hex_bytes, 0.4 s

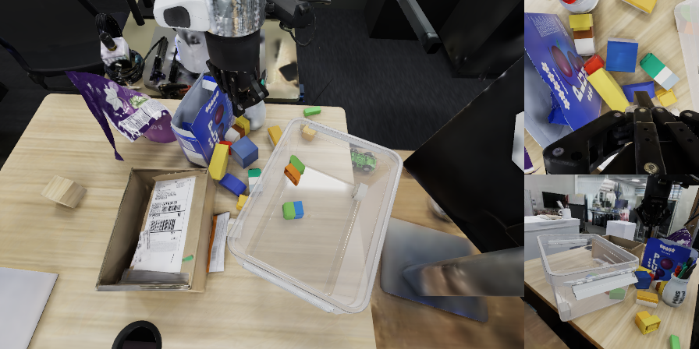R -41 352 317, -2 100 0, 70 1 -71, 0. Camera 554, 1 89 46, 100 -1 0

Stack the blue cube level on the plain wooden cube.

8247D591D7B8828D688B5
